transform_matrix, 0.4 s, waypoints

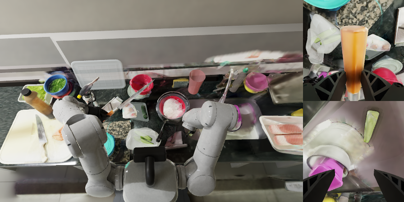R 374 -354 83, 30 -45 -84, 60 77 -20, 63. L 353 247 269, 25 -52 -82, 83 55 -10, 27. Camera -86 -5 1136, 52 -1 -85, -2 -100 0
right matrix: -0.740 0.602 0.301 0.374 0.448 0.774 -0.447 -0.354 -0.502 -0.196 -0.842 0.083; gripper: 0.063
left matrix: -0.505 0.827 0.249 0.353 0.649 0.553 -0.522 0.247 -0.569 -0.102 -0.816 0.269; gripper: 0.027

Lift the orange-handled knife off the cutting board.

right gripper: 0.064
left matrix: -0.268 0.963 0.015 0.339 0.873 0.249 -0.420 0.175 -0.408 -0.099 -0.908 0.258; gripper: 0.000
